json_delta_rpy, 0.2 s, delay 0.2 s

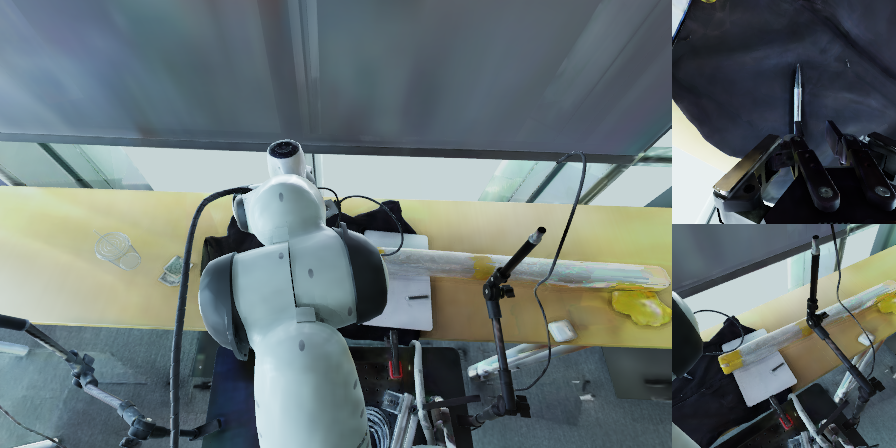R 660 152 87, -2 -2 -100, -59 81 0, 31. Camera 145 13 1029, 50 3 -87, 6 -100 0

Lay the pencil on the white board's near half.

{"arm": {"position": {"x": 1.0, "y": -3.4, "z": -0.8}, "rotation": {"roll": 0.1, "pitch": 0.0, "yaw": -0.6}}}
